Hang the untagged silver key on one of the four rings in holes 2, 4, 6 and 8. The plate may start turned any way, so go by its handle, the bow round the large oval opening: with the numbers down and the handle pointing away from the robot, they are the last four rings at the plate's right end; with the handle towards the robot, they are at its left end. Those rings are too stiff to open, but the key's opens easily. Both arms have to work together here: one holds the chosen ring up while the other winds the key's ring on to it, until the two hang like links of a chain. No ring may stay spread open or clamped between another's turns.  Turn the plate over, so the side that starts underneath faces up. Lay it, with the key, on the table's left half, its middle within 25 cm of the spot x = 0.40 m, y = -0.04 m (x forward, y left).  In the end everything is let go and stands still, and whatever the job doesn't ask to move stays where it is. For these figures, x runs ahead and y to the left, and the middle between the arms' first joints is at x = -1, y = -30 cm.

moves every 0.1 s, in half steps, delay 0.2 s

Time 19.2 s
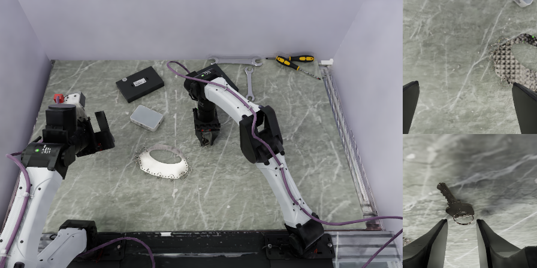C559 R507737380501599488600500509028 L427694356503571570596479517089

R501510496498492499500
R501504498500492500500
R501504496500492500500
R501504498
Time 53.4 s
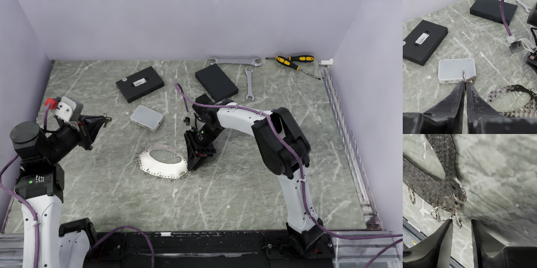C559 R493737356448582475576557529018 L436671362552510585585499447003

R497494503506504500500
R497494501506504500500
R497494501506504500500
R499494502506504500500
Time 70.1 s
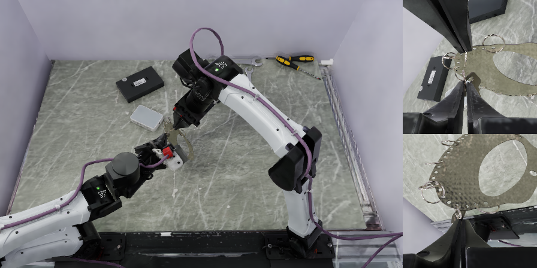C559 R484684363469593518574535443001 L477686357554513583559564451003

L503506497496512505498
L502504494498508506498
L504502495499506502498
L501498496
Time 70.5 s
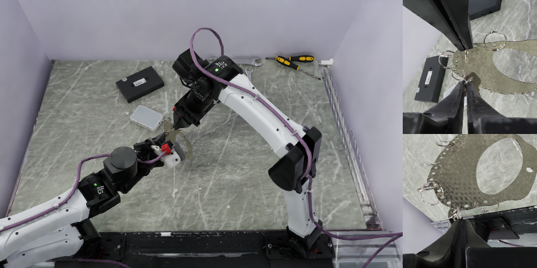C559 R484684363469593518574535443001 L476687358557517581556564447003

L501498496
hold
hold
hold
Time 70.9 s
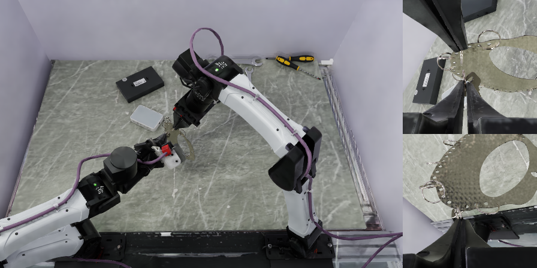C559 R484684363469593518574535443001 L477687357559517579555564446003

hold
hold
hold
hold
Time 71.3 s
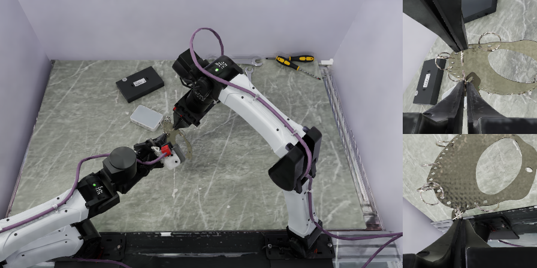C559 R484684363469593518574535443001 L477687357559517579554564446003

hold
hold
hold
hold
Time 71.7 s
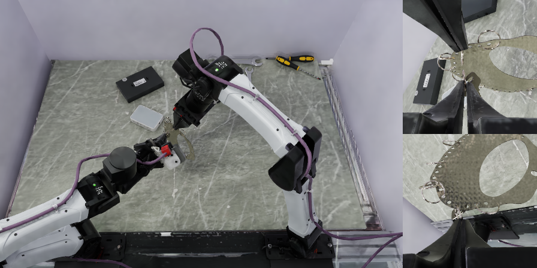C559 R484684363469593518574535443001 L477687357559517579554564446003

hold
hold
hold
hold
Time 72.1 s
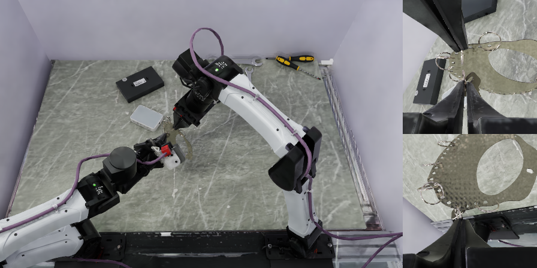C559 R484684363469593518574535443001 L477687357559517579554564446003

hold
hold
hold
hold
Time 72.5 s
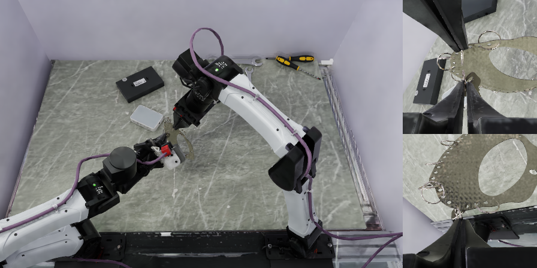C559 R484684363469593518574535443001 L477687357559517579554564446003

hold
hold
hold
hold
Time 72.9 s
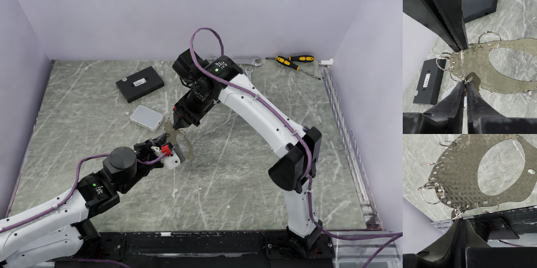C559 R484684363469593518574535443001 L477687357559517579554564446003

hold
hold
hold
hold
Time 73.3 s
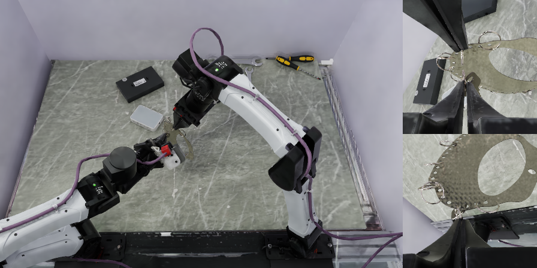C559 R484684363469593518574535443001 L477687357559517579554564446003

hold
hold
hold
hold
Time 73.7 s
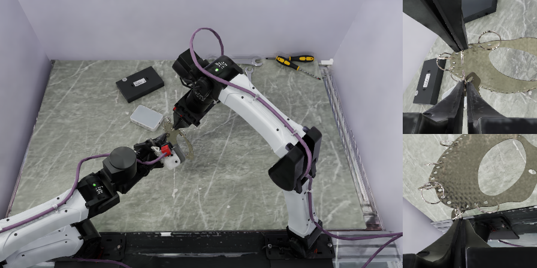C559 R484684363469593518574535443001 L477687357559517579554564446003

hold
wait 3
R518514510
R535526520
R551536530501502498499
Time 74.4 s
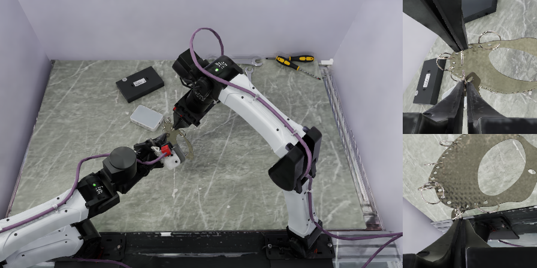C559 R484684363469594518574535443001 L477687357559517579554564446003

R557518536506502500499
R553492537511500504499
R557492532511500499499
R560498535510500495499
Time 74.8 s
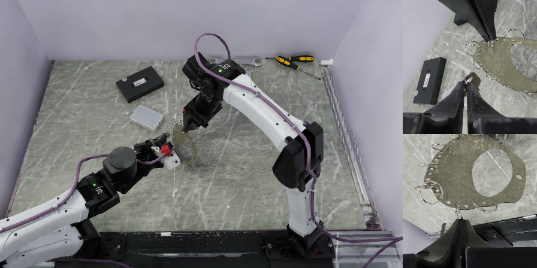C559 R492694368474596514574529439001 L477687357559517579554564446003

R564504534508500490499
R567510533507502485499
R568516531506502481499
R569528527504504476499
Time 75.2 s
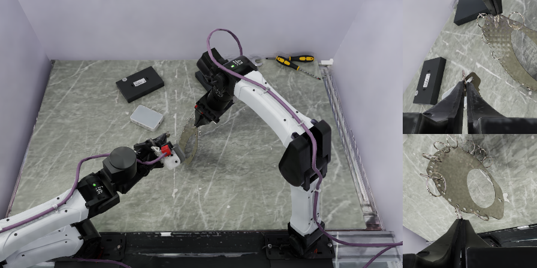C559 R500695373477596516573528438001 L477687357559517579554564446003

R571538528503506473499
R575552527501508466499
R579564529498510461499
R575576527498510455499
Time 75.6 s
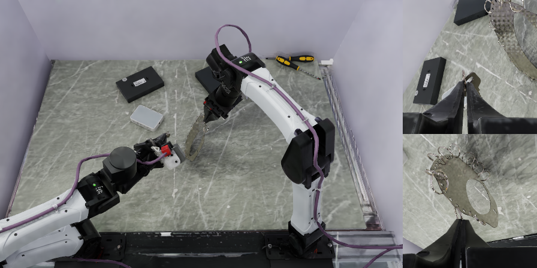C559 R507697378481596518572526436001 L477687357559517579554564446003

R574588525495510452499
R568596517493512447499
R565598513491514446499
R560592510493516447499
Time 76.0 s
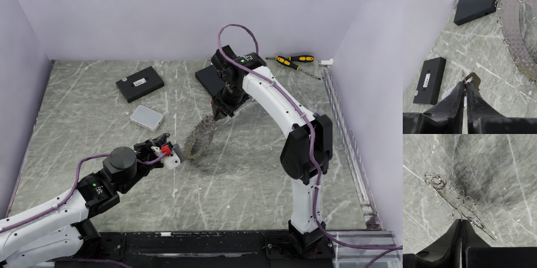C559 R515704384495598520571518432002 L477687357559517579554564446003

R556582508494518447499
R543554504497514459499
R534546501499514460499
R523534499502512463500
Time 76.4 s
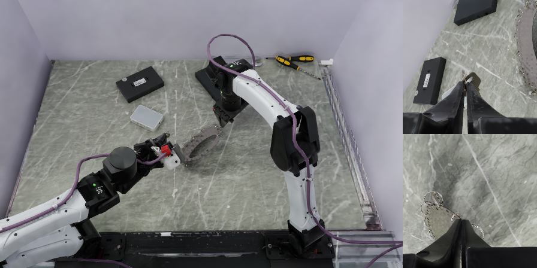C559 R522718387516597515568500427001 L477687357559517579554564446003

R518528502503512465500
R516520501502510469500
R516514501503508472500
R517508499503508473500
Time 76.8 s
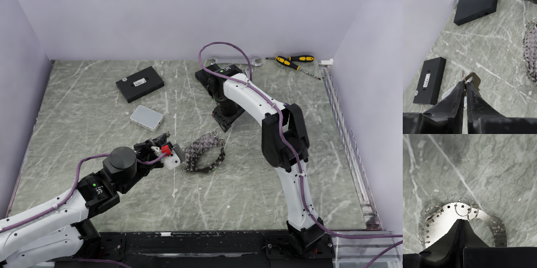C559 R524726387530595512563490423000 L477687357559517579554564446003

R515508499502508475500
R514508496501506477500
R514508496501506477500
R515508494499506477500
